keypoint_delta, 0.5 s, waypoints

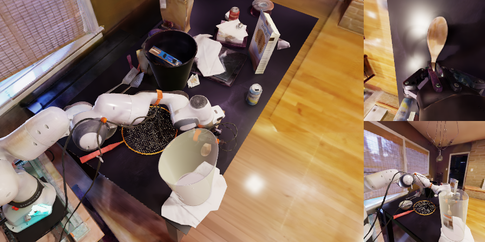R 150 1156 636, 24 97 8, -91 20 36, 22. Camera 1174, 0 85 53, 100 0 0

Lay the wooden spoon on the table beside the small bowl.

R500499501481503508522494493
